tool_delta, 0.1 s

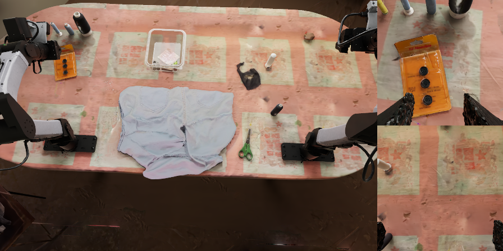R 528 656 521, 3 88 47, 100 -1 -5, 94. L -515 800 612, -2 77 64, 100 0 4, 45. Camera 962, 0 94 35, 100 0 0

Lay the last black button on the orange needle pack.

R500500500 L513503496498506501501
